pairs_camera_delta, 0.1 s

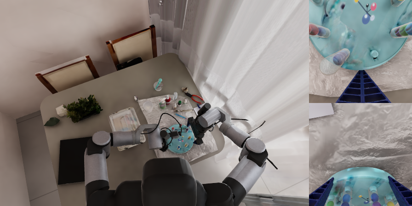R 230 197 1314, -16 43 89, 29 88 -37, 103. L 62 248 1297, 27 28 92, 29 89 -36, 2. Camera 1330, -2 -37 -93

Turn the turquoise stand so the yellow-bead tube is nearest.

R: position x=-12 y=+9 z=-9 rotation rx=+0.5 ry=+0.5 rz=+8.4 | L: position x=+8 y=-16 z=+1 rotation rx=+1.5 ry=+3.9 rz=+7.6 grip=+1
